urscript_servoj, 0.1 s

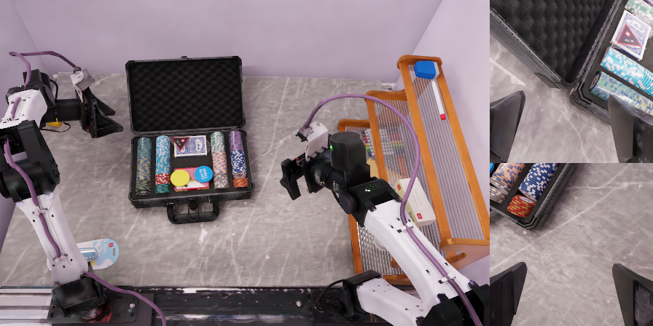R joints 20 60 44 -21 -13 -10, 283 -170 175, 66 48 -58, 58 -81 0, 85. L joints 18 130 105 -53 70 59, 475 314 119, 38 -87 -31, -83 -47 30, 85. Camera -166 1 953, 52 -5 -86, -1 -100 5
servoj([0.3407, 1.0431, 0.7691, -0.3637, -0.2351, -0.1717]) # right
rq_move(2) # right
servoj([0.3222, 2.2776, 1.8280, -0.9296, 1.2300, 1.0381]) # left
rq_move(3) # left

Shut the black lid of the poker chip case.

rq_move(1) # right
servoj([0.3532, 2.3622, 1.9188, -0.7993, 1.3753, 0.7414]) # left
rq_move(0) # left
